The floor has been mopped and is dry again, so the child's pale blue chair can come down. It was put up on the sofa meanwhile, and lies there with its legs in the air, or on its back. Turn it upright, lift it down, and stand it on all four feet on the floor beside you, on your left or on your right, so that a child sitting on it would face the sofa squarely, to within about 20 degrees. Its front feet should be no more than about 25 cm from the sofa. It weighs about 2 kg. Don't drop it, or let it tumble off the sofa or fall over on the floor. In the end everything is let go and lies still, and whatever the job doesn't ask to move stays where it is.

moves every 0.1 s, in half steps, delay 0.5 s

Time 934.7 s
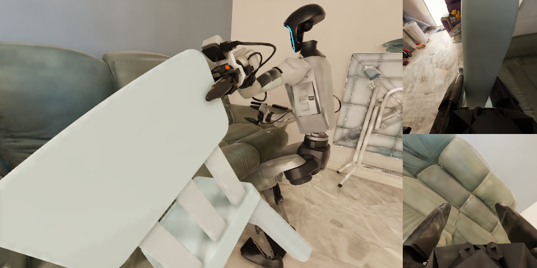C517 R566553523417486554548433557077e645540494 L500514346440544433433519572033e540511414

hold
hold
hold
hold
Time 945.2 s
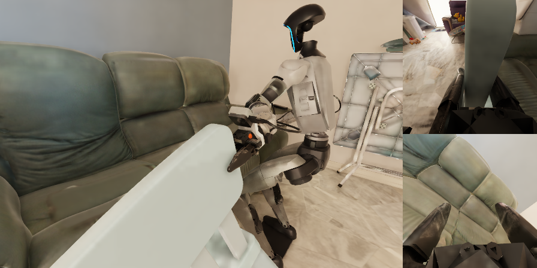C517 R566553523417486554548433557077e645540494 L511548338435534432430506571033e551529413

L503532505
L504536507
L504536507505500497490
L505536509509498495490
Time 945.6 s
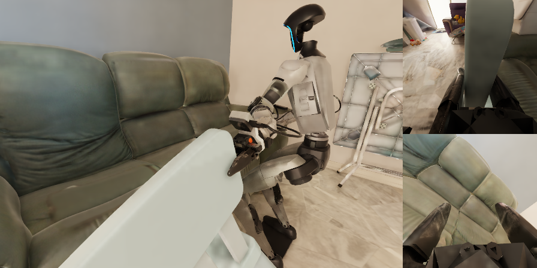C517 R566553523417486554548433557077e645540494 L511549337434532432430506571033e553530413

L506536510509500495490
L506538510510500494490
L506536510510500494490
L506536510510500494490
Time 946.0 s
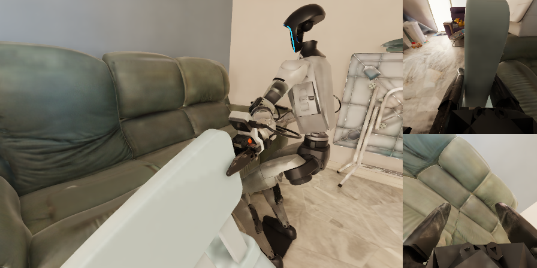C517 R566553523417486554548433557077e645540494 L510548337434528431430507571033e554531412

L506536510511500496490
L506534510510500494490
L503532510509500495490
L503528510509500495490
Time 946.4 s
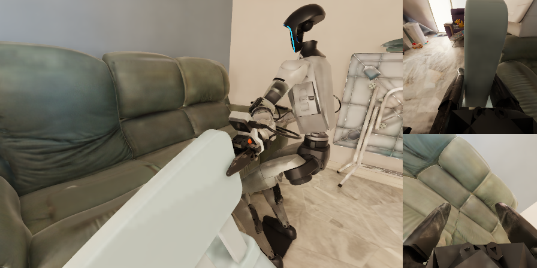C517 R566553523417486554548433557077e645540494 L510548336434527431429507570033e554531412

L503526510509500495490
L502526508509500495490
L500524509507502496490
L499522510507502496490
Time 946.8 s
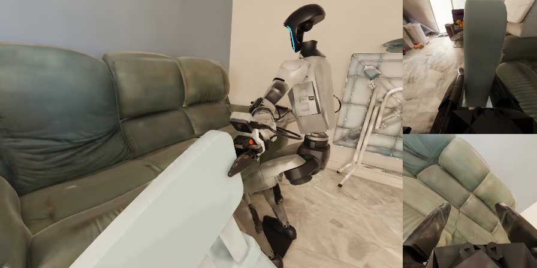C517 R566553523417486554548433557077e645540494 L511548336434527430429507570033e554531412

L498520508505502497490
L498518508505502497490
L499514507
L499514507
L499514507
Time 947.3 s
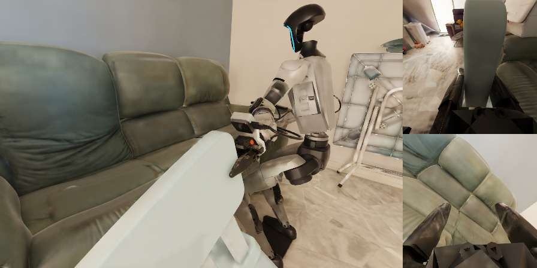C517 R566553523417486554548433557077e645540494 L511548336435527429428507569033e554531412

L498516508
L498514508
L499514507
L499514507
L498516508
L498516508
L498516508
L510514510516500487504
L520514512527496474500
L531514515534494467500
L533510514535494464500
L522506511522496478500
L508502507510498490500
L501498502501500497514
L498496501499502498511
L497494499498502501506
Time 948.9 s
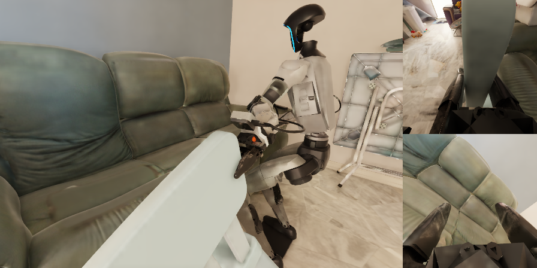C517 R566553523417486554548433557077e645540494 L515550337442546433427507568033e552529412

L495492498
L495492498
L496492497
L492476493499500498500
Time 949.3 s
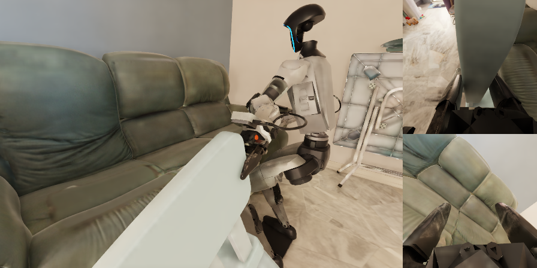C517 R566553523417486554548433557077e645540494 L517552339447556436427507568040e551527411

L488460491503500496500
L486448487503500494500
L490444485503498494500
L496464489502498495500
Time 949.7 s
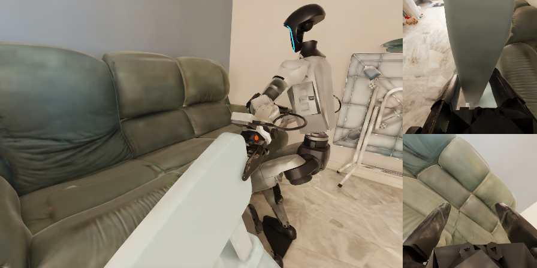C517 R566553523417486554548433557077e645540494 L517552339447556437427507568044e551527411

L502480492
L505490493496498497494
L505490493496498500494
L505490493496496500488
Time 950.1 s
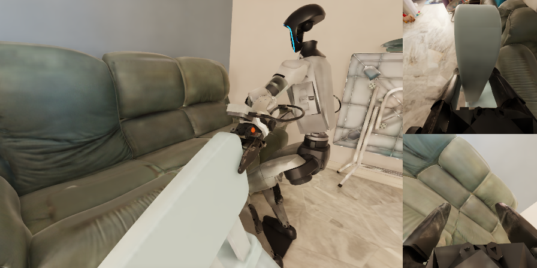C517 R566553523417486554548433557077e645540494 L515546338447559439428506569044e549523409

L505490493497496499488
L503492494497498499488
L502492495498498501488
L500492496498500501494
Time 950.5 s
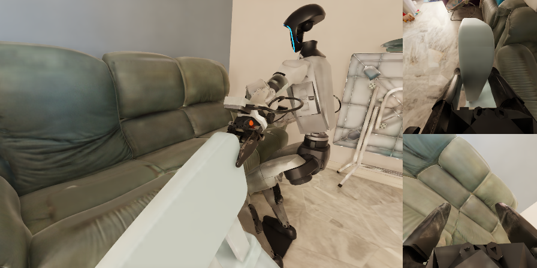C517 R566553523417486554548433557077e645540494 L514544338448561440428507569041e548521407

L500494496498500501494
L500494496498500501494
L499494498498500501504
L499494498
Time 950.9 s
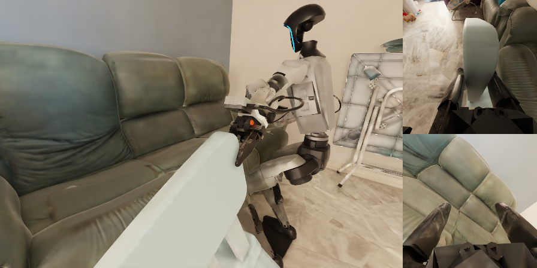C517 R566553523417486554548433557077e645540494 L514544338449561439427507568033e548521407

L501494497
L501494497
L499496498
L499496498
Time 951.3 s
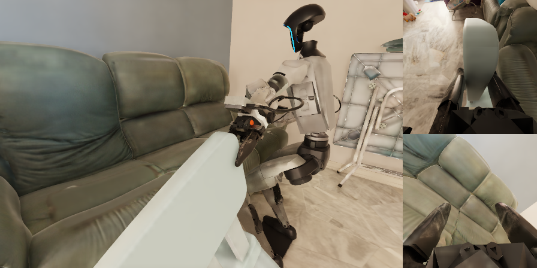C517 R566553523417486554548433557077e645540494 L514544337449561439427507568033e549521407

L499496498
L499496498
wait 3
L523508504504500503500
L546516509506500503500
L565524510509498504500
L572530510511496503500
L577536507514498501500
L581540506516500500500
L565538505516500500500
L565540503516500500500
L572542501516500500500
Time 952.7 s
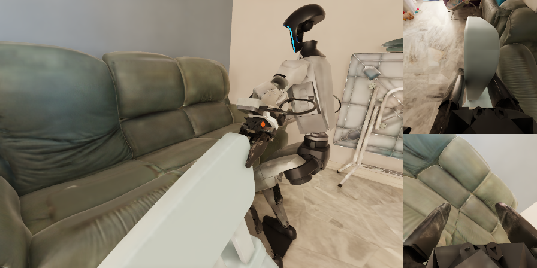C517 R566553523417486554548433557077e645540494 L521545338447560441428504569033e551524407

L561540503514500501500
L564542504516500500500
L574544505516502500500e567524485
L565542505516500500500e567524488
